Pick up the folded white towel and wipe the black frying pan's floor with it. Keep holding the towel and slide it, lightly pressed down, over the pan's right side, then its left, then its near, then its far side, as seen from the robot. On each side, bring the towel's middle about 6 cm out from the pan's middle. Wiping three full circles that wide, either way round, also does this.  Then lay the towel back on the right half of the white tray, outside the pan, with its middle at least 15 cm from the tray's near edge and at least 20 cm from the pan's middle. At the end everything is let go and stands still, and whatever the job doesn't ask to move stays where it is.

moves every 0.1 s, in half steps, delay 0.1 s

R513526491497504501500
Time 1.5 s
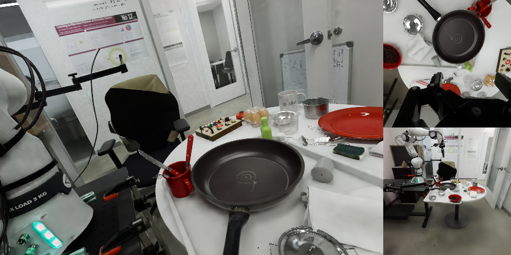C519 R515472344506598517455488588088e391407324

R526552484496508503500
R527550482496508503500
R536564478496510503500
R542570474496512500500
R546576472496512500500
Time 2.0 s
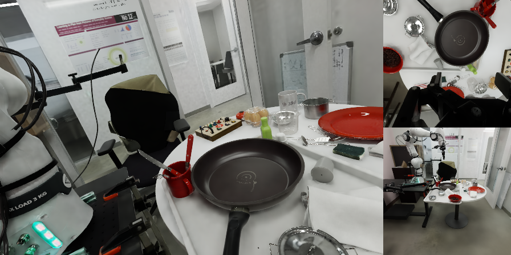C519 R519481341504599515458488590088e396406325

R547584470496514500500
R549586471496514500500
R549586471496514500500
R537562481498510499500
R537562481498510499500
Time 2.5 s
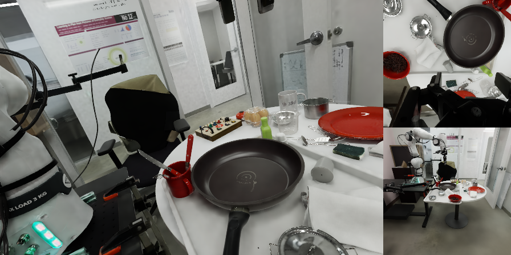C519 R526495336504599511463491593088e405406328

R539564480500510500500
R545572478500512500500
R536558482500510500500
R539562480500510500500
R545564478498510499500
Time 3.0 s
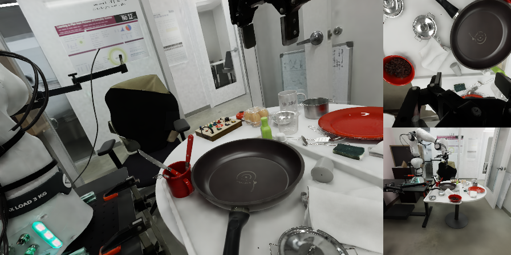C519 R531507333503600509469492595088e414407331

R551572474498510499500
R544554480498508499500
R547558479498508499500
R552562477498508499500
R557570473498508499500
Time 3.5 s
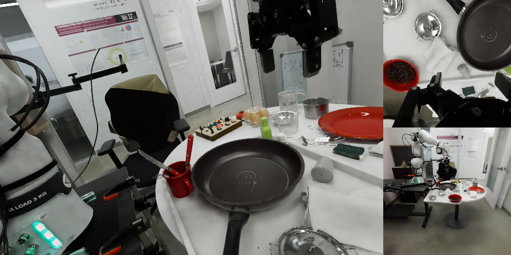C519 R537521329503600507475494596088e425410334

R548556477498506499500
R548562477497506501500
R549566478498506499500
R553574475498508499500
R545558478
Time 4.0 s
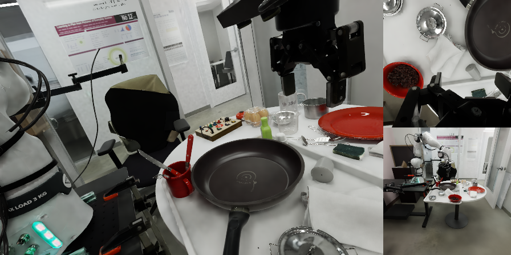C519 R543533326502600506480495598088e436414337

R545564478498506499500
R546570481498506499500
R548578480498508499500
R541562485
R540568487498504499500
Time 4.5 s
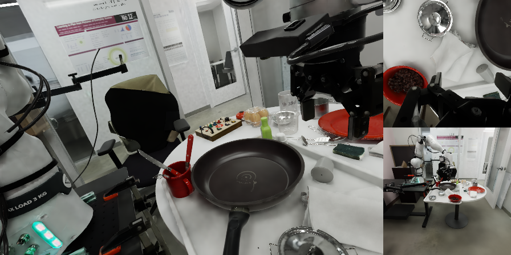C519 R548546322500600503485497599088e446421339

R539568490498506499500
R536568491498506499500
R534562490498506499500
R530554493498506499500
R527544496499506497500
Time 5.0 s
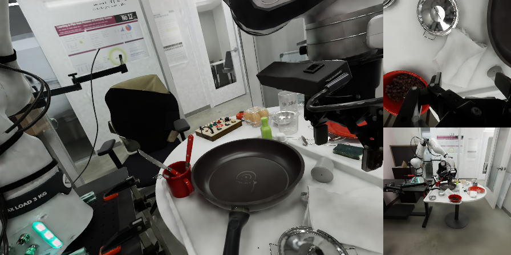C519 R551558319499600501487499599088e454427341

R525536499499508497500
R521528502501508498500
R519522503501508498500
R519520503502506496500
R517520502502506496500
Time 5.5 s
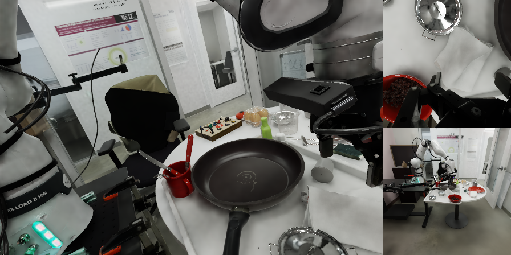C519 R552564319498600500490500599088e458431342

R517522502502506496500
R517516502501506498500
R517512502502506496500
R516506504502504496500
R514504503
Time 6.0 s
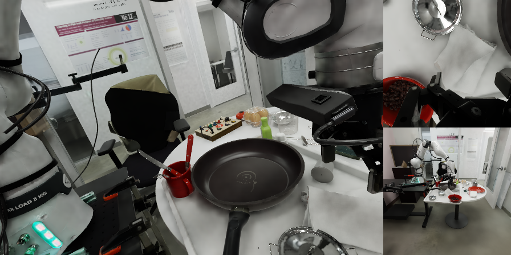C519 R552566319498600499491500600088e460433342

R514502503
R514502503
R513502502
R508502502
hold
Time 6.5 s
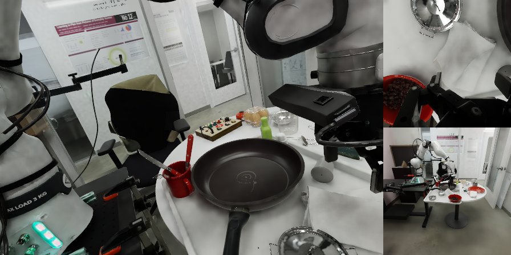C519 R554566319500600500492500600088e460433342

hold
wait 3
R497520501
R497540501
R497568501
R497582501
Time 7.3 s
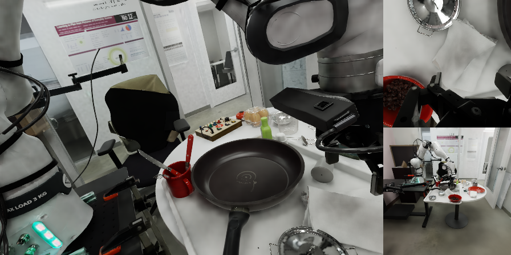C519 R554570320500600501493499600088e462435342

R498568499
R502560496
R504550497
R505542498
R505530498
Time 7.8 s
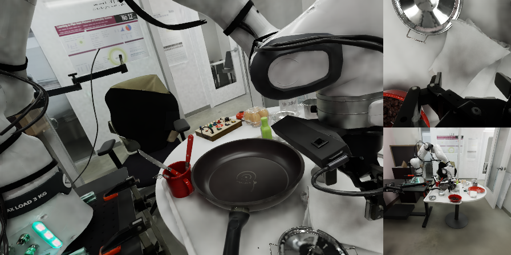C519 R553583320499600500495500600088e467441342

R505526498
R504522497
R504520497
R502520496
R501518498
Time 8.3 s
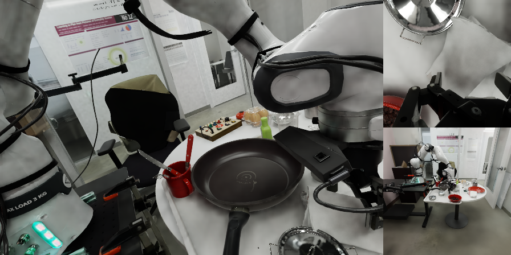C519 R553587320499600500495500600088e469445341

R503518499
R503518499
R503514499
R501510498500494500460
R501510498500494500460
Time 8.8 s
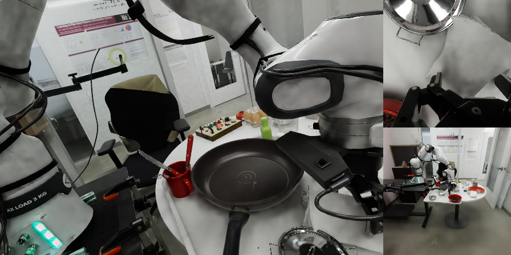C519 R554589320500600500495500600087e470446341

R499510497500496500460
R492514494499496502460
R488516492499496502460
R488516494499496502460
R488516494499496502460
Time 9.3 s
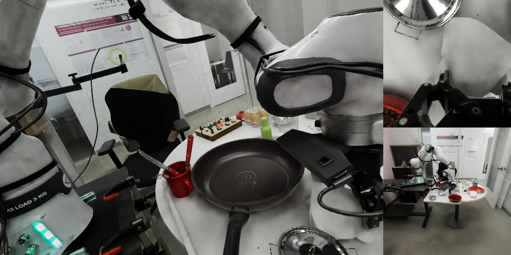C519 R555588320501600501494499600066e470446341

R488516494
R488516494
R488516494
R488516494
R488516494
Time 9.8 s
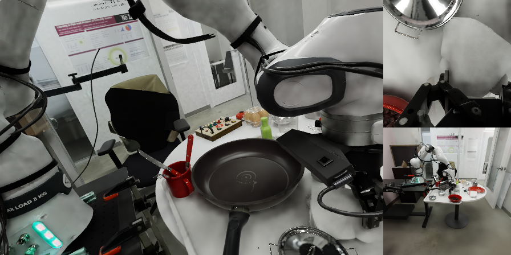C519 R555588320501600501494499600065e470446341

R488516494
R488516494
R488516494
R488516494
R488516494
R488516494
R488516494
R488508494
R488502494
R488498494
R488492494
R488486494
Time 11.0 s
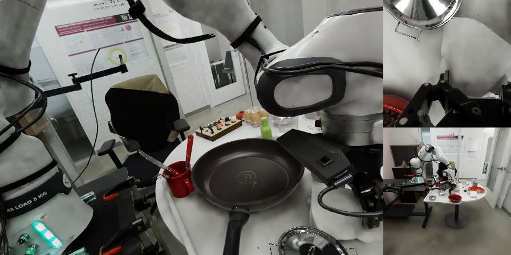C519 R555588320501600501494499600065e470446341

R488480494
R487464495
R485450495498496504490
R482422495498496504460
R478398495497498505460
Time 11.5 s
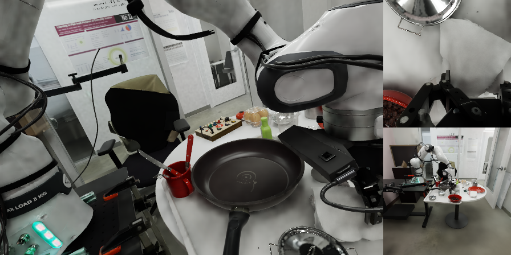C519 R557585320503600501495499600061e468443341

R467366503499504506460
R456346511498510508490
R433346535498514508490
R411354556498516508490
R413400548500512509490
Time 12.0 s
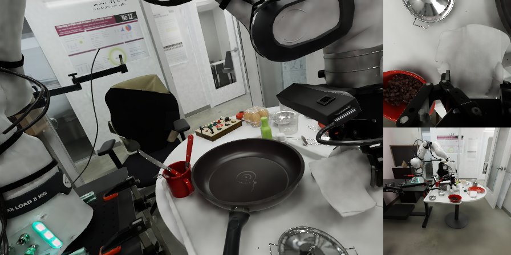C519 R558562322503600500502500600061e459433343

R403434554500510509490
R399460552498512508490
R395470557498512508490
R396476564497512505490
R398478567498512504490
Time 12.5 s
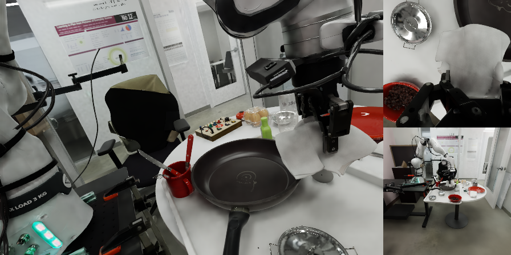C519 R546554335500600501510499599061e448423345

R400480568497512501490
R401482566497512501490
R402484565498512499490
R402484565498512499490
R403490563498512499490
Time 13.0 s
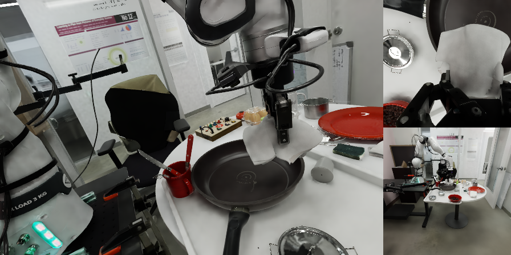C519 R533554349500600500519500598061e440418347

R405494564500512500490
R406498562500512500490
R414518555500512500490
R420534551498512499490
R425548547498512499490
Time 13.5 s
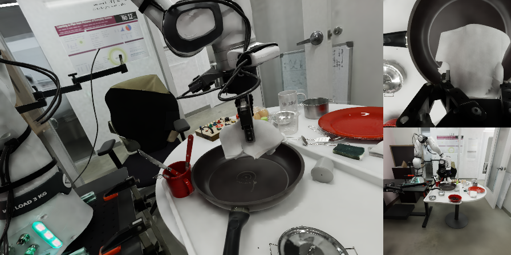C519 R522556361500600500527500596061e434415349

R439564536500512500490
R453580526500512500490
R466588514500512500490
R476570503497510501490
R483562498497508501490
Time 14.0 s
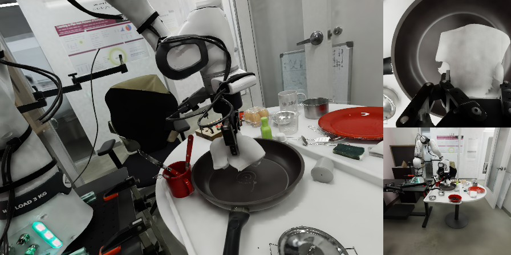C519 R514568368500600501535499594061e437417354

R490552497499508502490
R495544497500510500490
R499540497500508500490
R499532497
R500526500500504500490
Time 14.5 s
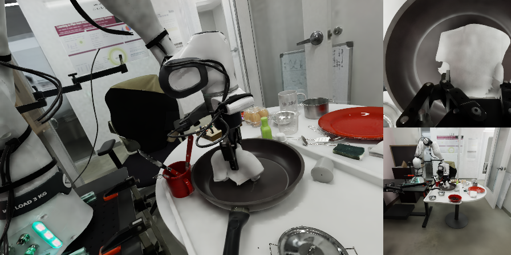C519 R512578368500600500541500591061e443422359

R497524501
R496526500
R494528499501502503490
R493530496
R494530495
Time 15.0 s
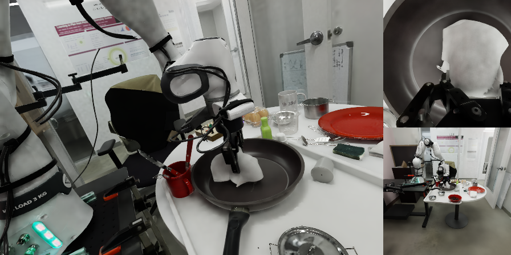C519 R513581368501600501544499590060e445424359

R494524495
R494524495
R491524495
R491524495
R491524495
R492524494
R492524494
R492524494
R492524494
R492524494496496503490
R492524494496496503490
R492524494496496503490
R491524495496496503490
R491524495496496503490
R491524495496496503490
R491524495496496503490
R491524495496496503490
R496518482495496502490
R501512471490496502490
R509510451485496499490
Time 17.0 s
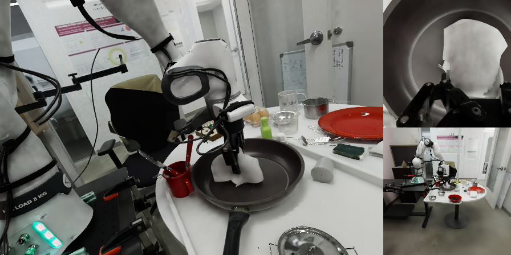C519 R514581368502600501545498589060e446425360

R517510432478496495490
R518512424476496494490
R519514422474496494490
R515512436478496495490
R512512446479498496490
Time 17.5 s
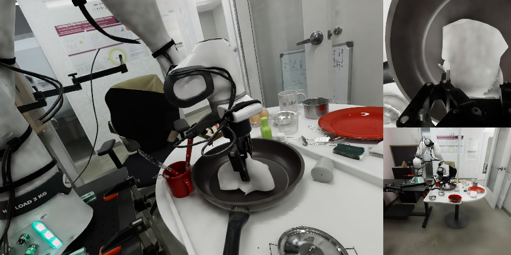C519 R518582356506599490545506589060e446427362

R503512472489498499490
R496512495495498502490
R486512524504496505490
R480512548511496505490
R471512575518496509490
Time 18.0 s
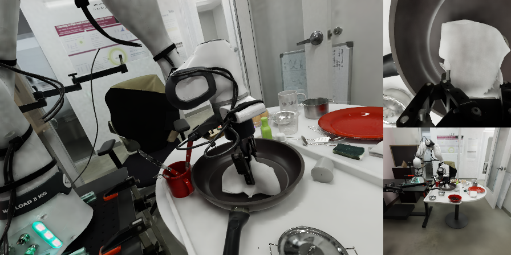C519 R519582356507599490545506589060e447427363

R460508592525496513490
R462506575520494513490
R456502574520494513490
R449504577523494516490
R450502562520494514490
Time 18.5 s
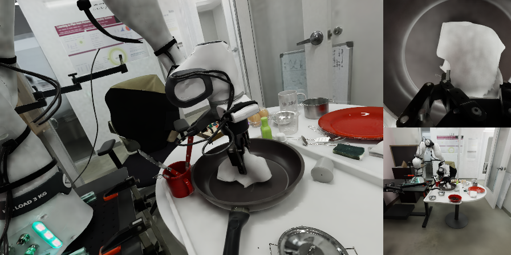C519 R517582371505600503546495589060e448427359

R443502563519492516490
R439504563520492519490
R434502554516492522490
R432502542513492522490
R430502514504492522490
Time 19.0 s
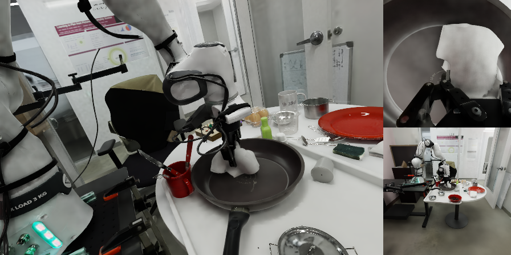C519 R512582381500599514546488588060e448426357

R429502491500492522490
R423502465493492523490
R416502444486492524490
R412502422479494523490
R409502414475494523490
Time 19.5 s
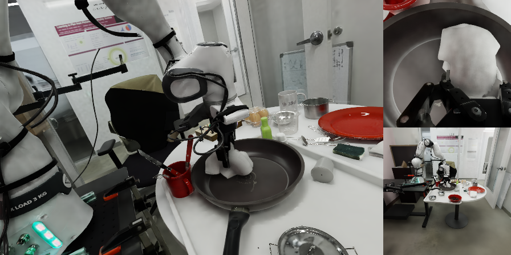C519 R507582379493599512545492589060e447425356

R414500409474496520490
R419500407474496520490
R431498415476496517490
R442498421478498513490
R461498440483498507490
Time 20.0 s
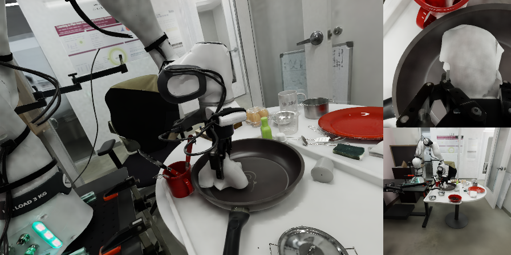C519 R501582366487599499544507590060e444423357

R478498455487498503490
R506498476493498496490
R530500490496498489490
R555504508501496480490
R572508521505496478490
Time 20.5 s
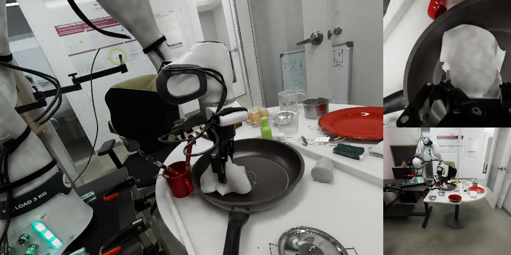C519 R505582362492600495544508589060e445423358

R558512523505498482490
R562514529508496484490
R563514530509496482490
R558512527508496484490
R553512525507494486490
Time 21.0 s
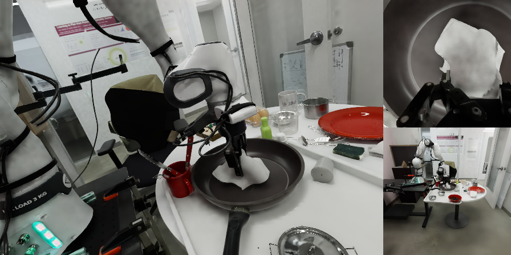C519 R517583368506600500546497589060e449427358

R545512521506494488490
R537514519507494490490
R530514515506494492490
R524512510503494495490
R521514508502494496490
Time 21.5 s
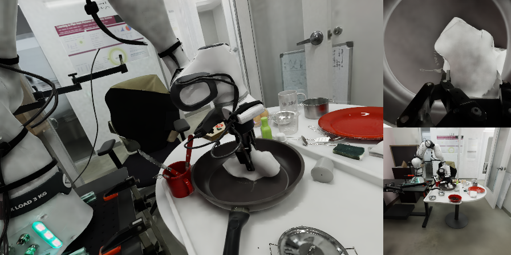C519 R525583372513599505545490589060e452429357

R518514509500496496490
R516514508502496496490
R514514507502494496490
R512516506502494496490
R508516502499494497490
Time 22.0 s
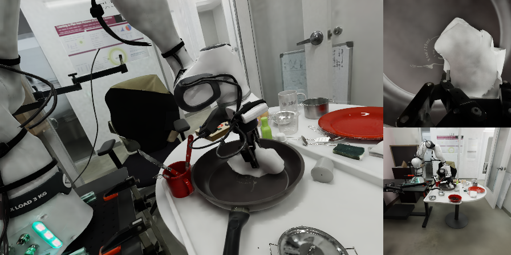C519 R529583374516598507545486588060e454431357

R502516501
R498516499
R496516498
R500500500500500500490
hold
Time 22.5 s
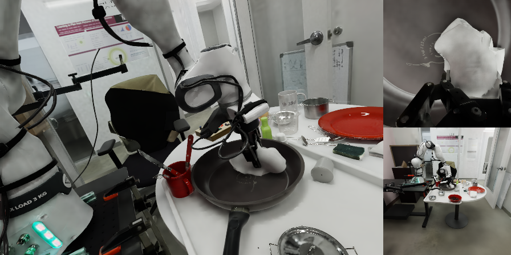C519 R530584374517598507545486588060e455431356

hold
hold
hold
hold
hold
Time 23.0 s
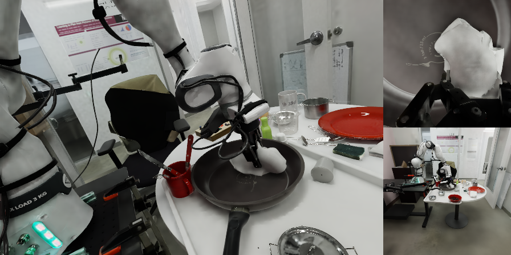C519 R530583374517598507545485588060e455431356

hold
hold
hold
hold
hold
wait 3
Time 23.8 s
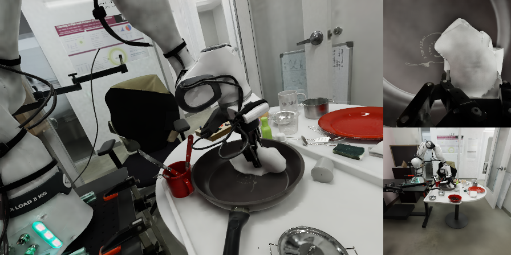C519 R530583375517598507544486588060e454431357

hold
hold
hold
hold
hold
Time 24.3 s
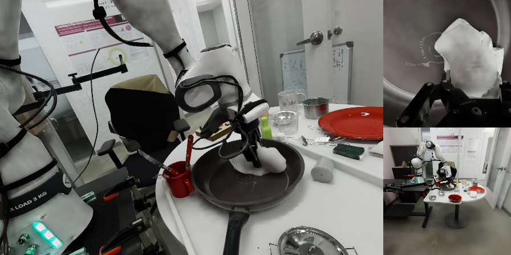C519 R530583375517598507544486588060e454431357

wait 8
R498478499
R498454499
R499418502499496502490
R500386504499492502490
R505356494498488504490
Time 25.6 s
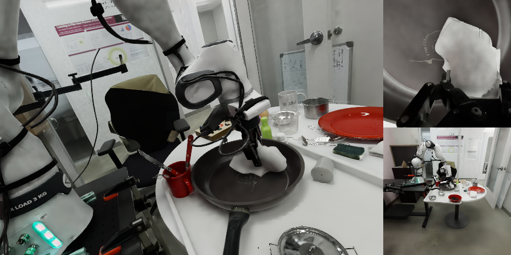C519 R530580373516599506544488589060e452429357

R507340481498488504490
R517352448497486505490
R529370421497486505490
R537410409498486504490
R547442407498486504490
